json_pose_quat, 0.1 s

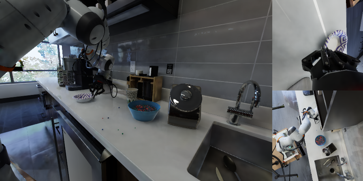R 573 241 179, -31 28 -91, -68 61 42, 12. Camera -8 -443 433, 86 45 -23, 47 -88 3
{"arm": {"position": [0.573, 0.241, 0.179], "rotation": [0.088, 0.398, -0.892, -0.197], "gripper": 0.012}}

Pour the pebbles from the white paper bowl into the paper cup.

{"arm": {"position": [0.572, 0.240, 0.178], "rotation": [0.090, 0.397, -0.892, -0.194], "gripper": 0.038}}
